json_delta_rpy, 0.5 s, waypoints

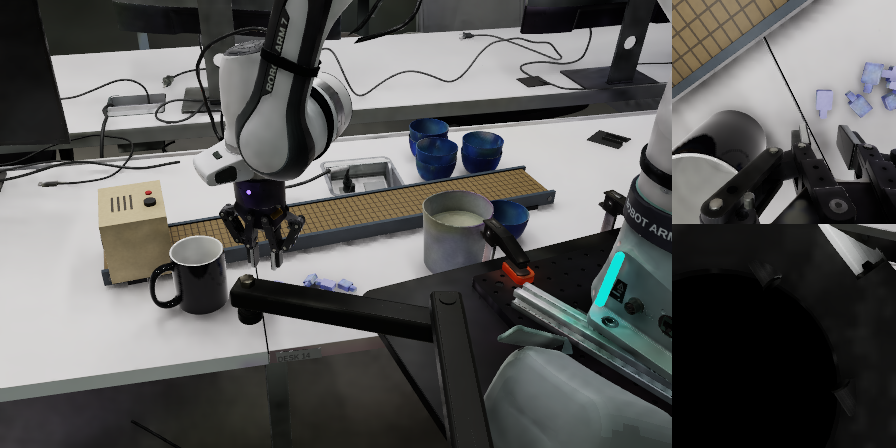R 428 334 70, 0 0 -100, -61 -79 0, 30. Camera -384 528 667, 79 -30 -54, -36 -93 0

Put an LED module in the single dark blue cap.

{"arm": {"position": {"x": 2.2, "y": -12.6, "z": -28.8}, "rotation": {"roll": 0.1, "pitch": 0.0, "yaw": 0.0}, "grip": 0.28}}
